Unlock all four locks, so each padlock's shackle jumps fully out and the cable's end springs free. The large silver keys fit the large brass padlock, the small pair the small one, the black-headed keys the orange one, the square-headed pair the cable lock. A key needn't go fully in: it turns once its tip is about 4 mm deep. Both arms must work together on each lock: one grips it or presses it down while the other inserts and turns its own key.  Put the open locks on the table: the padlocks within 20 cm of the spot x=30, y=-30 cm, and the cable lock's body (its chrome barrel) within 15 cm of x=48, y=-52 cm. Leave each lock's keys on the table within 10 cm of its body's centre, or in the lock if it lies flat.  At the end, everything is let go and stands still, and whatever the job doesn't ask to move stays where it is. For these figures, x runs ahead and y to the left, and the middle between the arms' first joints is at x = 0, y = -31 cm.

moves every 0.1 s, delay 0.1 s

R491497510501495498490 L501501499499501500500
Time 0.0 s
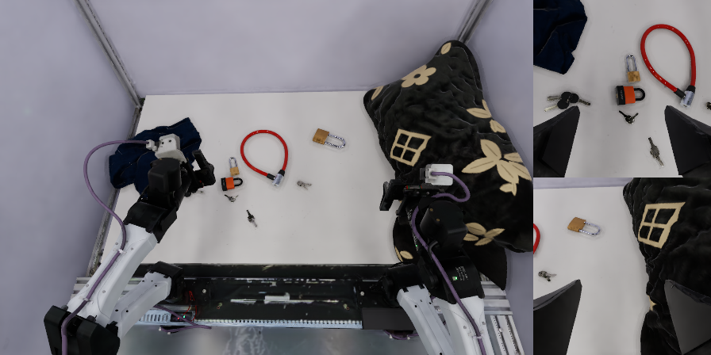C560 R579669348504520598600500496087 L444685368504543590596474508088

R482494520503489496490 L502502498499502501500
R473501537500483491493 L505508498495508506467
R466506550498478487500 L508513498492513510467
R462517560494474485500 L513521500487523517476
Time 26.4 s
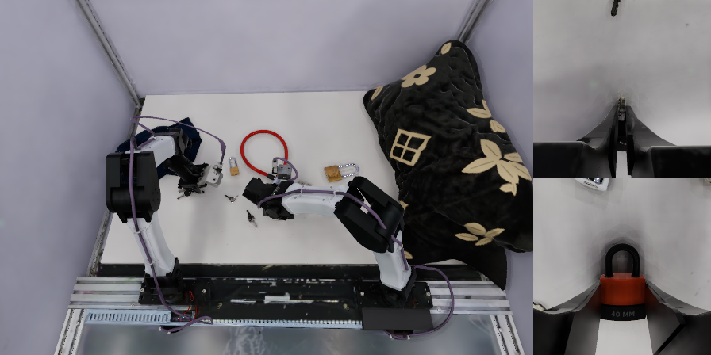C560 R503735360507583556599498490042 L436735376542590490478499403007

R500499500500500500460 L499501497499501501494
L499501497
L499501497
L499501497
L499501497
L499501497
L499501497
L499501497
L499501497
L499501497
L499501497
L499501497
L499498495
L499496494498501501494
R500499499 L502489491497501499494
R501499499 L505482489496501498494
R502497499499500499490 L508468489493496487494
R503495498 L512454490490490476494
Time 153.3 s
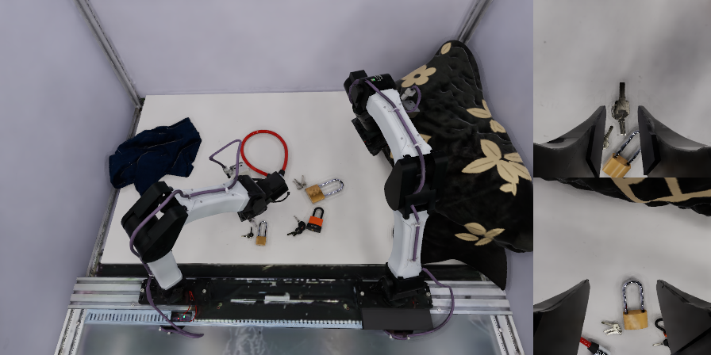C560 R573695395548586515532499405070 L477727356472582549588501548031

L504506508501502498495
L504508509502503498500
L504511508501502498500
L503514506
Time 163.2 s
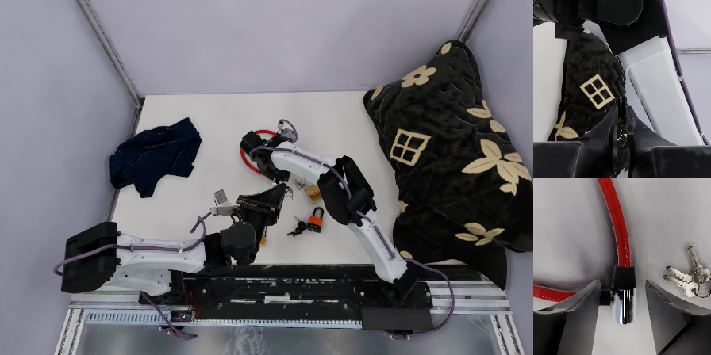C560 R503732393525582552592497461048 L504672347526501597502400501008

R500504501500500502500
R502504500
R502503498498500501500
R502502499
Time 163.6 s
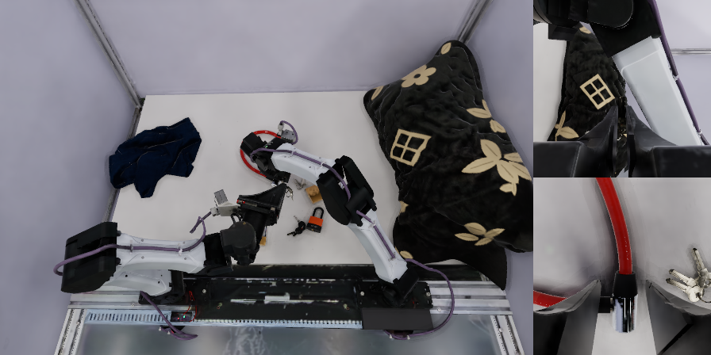C560 R503733393524582552592498461048 L504672347526501597502400501008

hold
hold
hold
hold
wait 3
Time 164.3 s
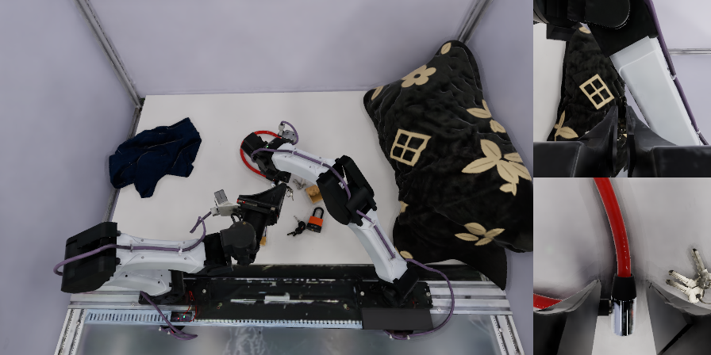C560 R504734393524582552592498461048 L504672347526501597502400501008

hold
hold
hold
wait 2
R500499499500499500460
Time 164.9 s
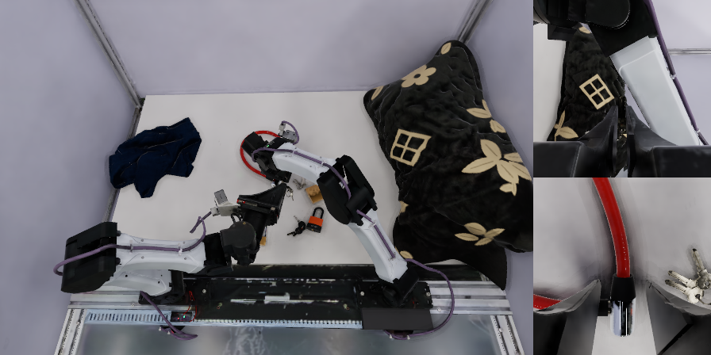C560 R504734393524583551592498461048 L504672347526501597502400501008

R500499499500499500460
R500499499500500500465
R500498499501500500475
R500499499501500500475
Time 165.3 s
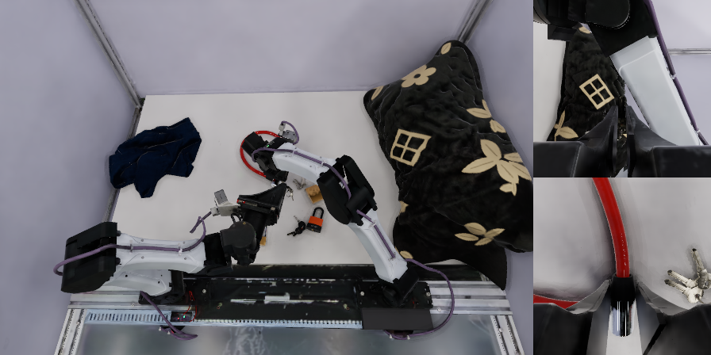C560 R504734393524583551592498461025 L504672347526501597502400501008

R500499499501500500475
hold
hold
R499499501
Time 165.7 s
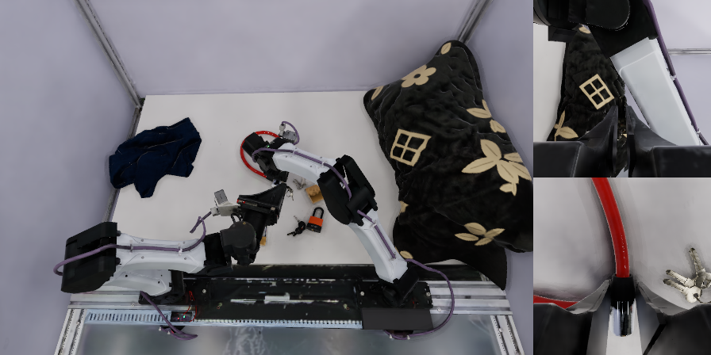C560 R504734392524583551592497461025 L504672347526501597502400501008

R499498501
R499498501
R499499501
R500499501
R500499502
R500499502
R500499502
R499499501
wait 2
R500499502
R500499502
R501496501500500499490
R502494499
R503489498499500498490
R504483497
R496470503500500502490
R486458509503499507490
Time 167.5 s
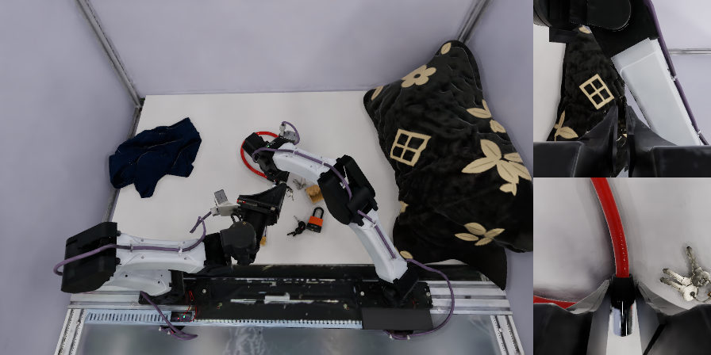C560 R505734392524583550592496461025 L504672347526501597502400501008

R472435517512495527490
R461420520520490545490
R462410509521482555490
R461399508522477560490
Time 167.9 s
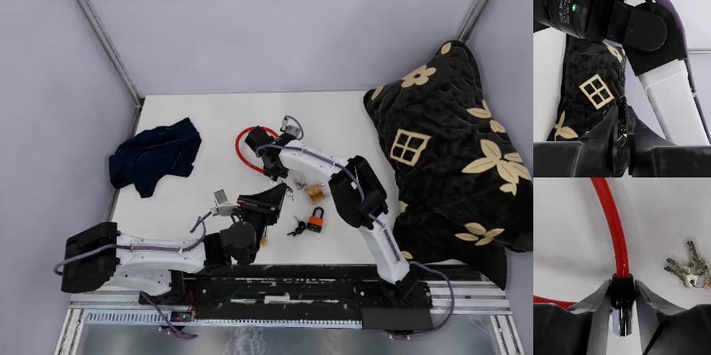C560 R502723391509583554593513465025 L504672347526501597502400501008

R461402503520473557490
R463409494517470552490
R466426487515469545490
R470437482514468542490
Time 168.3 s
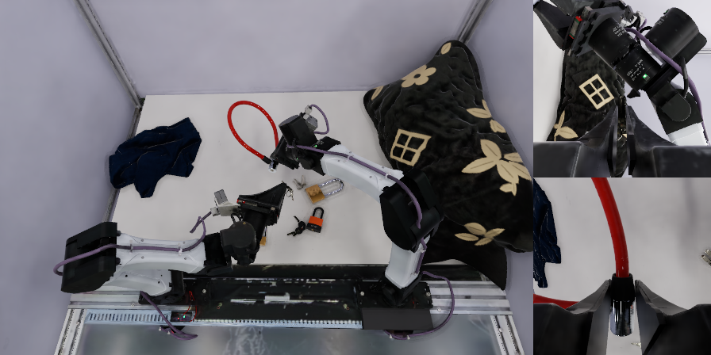C560 R500700389463569562580558483025 L504672347526501597502400501008

R474450480512469538490
R478457478511469537490
R480461477510470535490
R482463475509470534490
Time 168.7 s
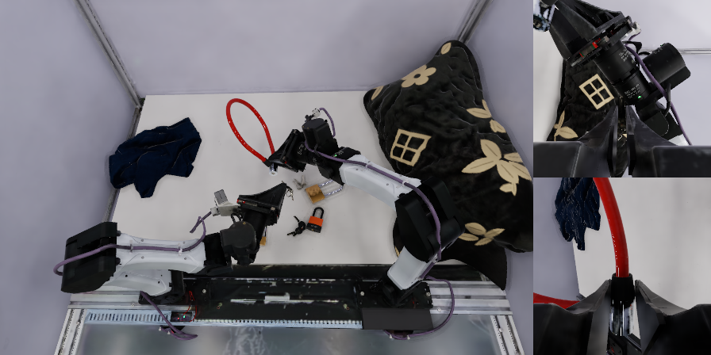C560 R498696383434554552562578498025 L504672347526501597502400501008

R484461474508470533490
R486460474507470532490
R488467473504470530490
R490477471500470527490
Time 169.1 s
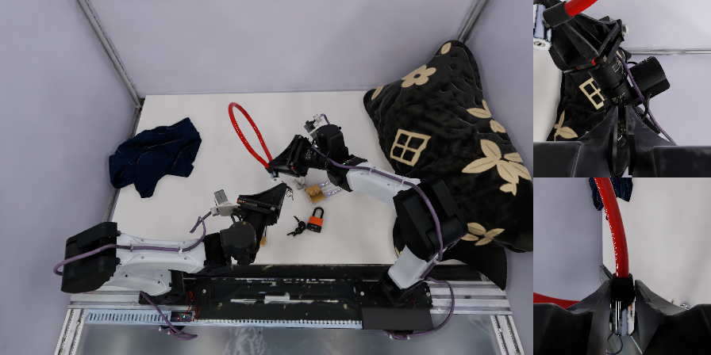C560 R497694377417539540544589506025 L504672347526501597502400501008

R492477470495470523490
R495472468491471520490
R496459470493471520490
R496448473496472521490
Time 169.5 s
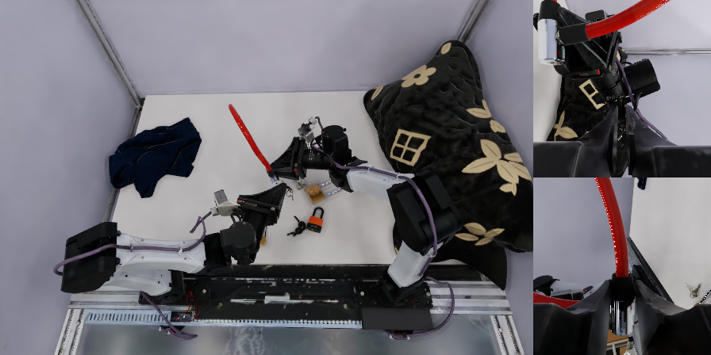C560 R495690371405523521525597506025 L504672347526501597502400501008

R496448479498475520490
R496450484499477518490
R496463491498483513490
R496475497497488508490
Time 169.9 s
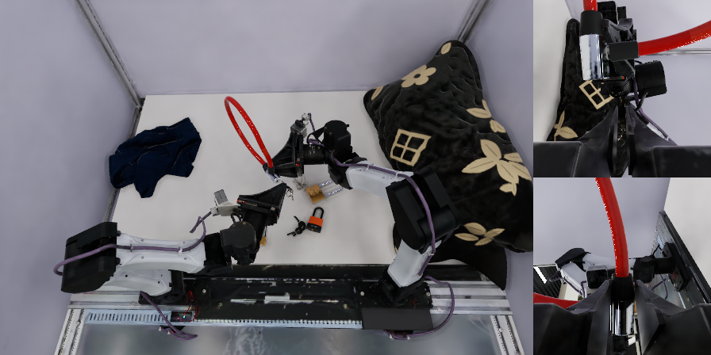C560 R494677365400507502507600499025 L504672347526501597502400501008

R497486499499491505490
R498491499501492504490
R498494498503493504490
R499494498504493504490
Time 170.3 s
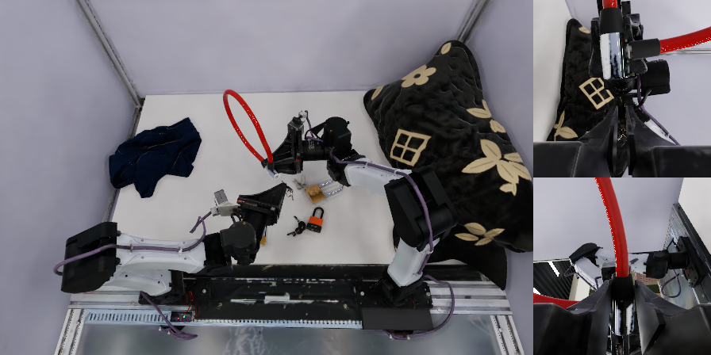C560 R493674365400504498504600494025 L504672347526501597502400501008

R499493498505493504490
R499494498505493503490
R499495498504494503490
R500496498504496502490
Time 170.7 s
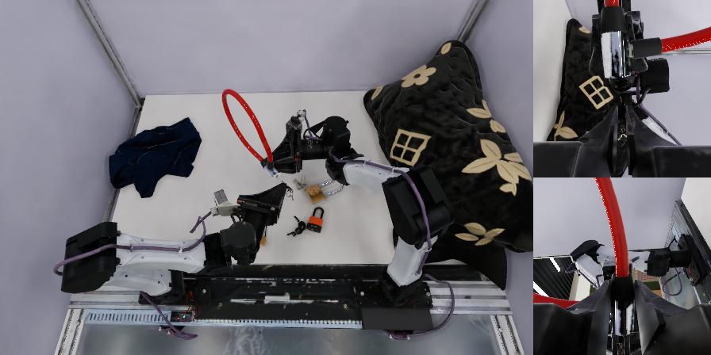C560 R493673365400503495503600495025 L504672347526501597502400501008

R501497498503498501490
R501498499
hold
hold
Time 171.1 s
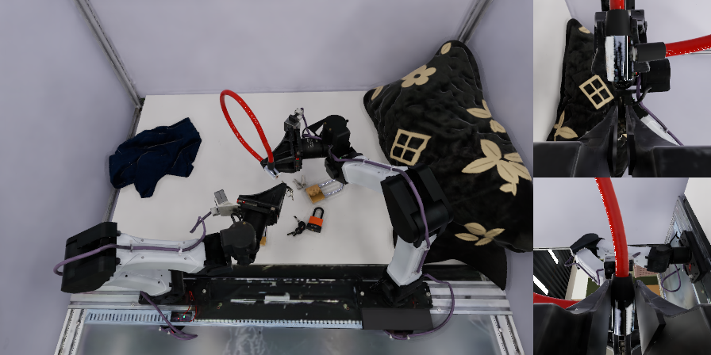C560 R493672364400501492501600498025 L504672347526501597502400501008

hold
hold
hold
hold
hold
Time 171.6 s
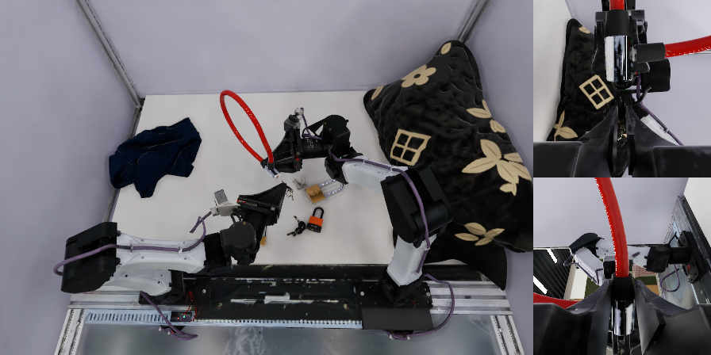C560 R493673364400501492501600499025 L504672347526501597502400501008

hold
hold
hold
hold
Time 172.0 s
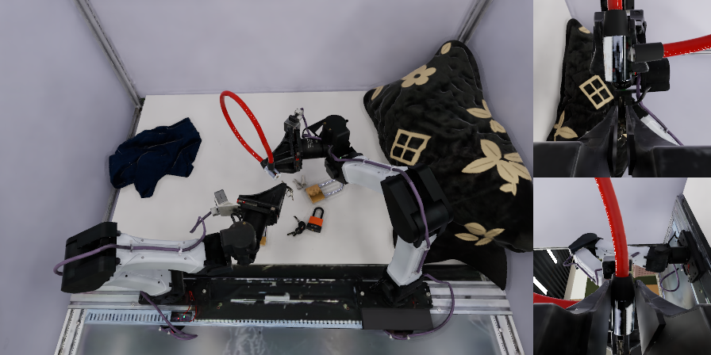C560 R493673364400502492502600498025 L504672347526501597502400501008

R500498500
R500498500
R500498500
R500498500
R500498499
R500498499 L498500502
R500498499 L496501505
R500498499 L495501507
R500498499 L495501506
